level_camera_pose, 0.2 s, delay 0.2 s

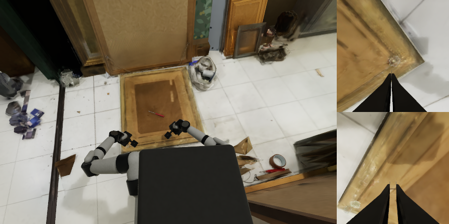R 47 1304 589, 0 100 -1, -70 1 71, 10. L -334 1314 514, 0 100 0, -50 0 -86, 1. Camera 1417, -1 86 51, 100 1 0
R512826397500600499430501571010 L416828378500600500450500414001

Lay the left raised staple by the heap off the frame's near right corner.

R512825398500600500430500571007 L416828378500600500450500414000
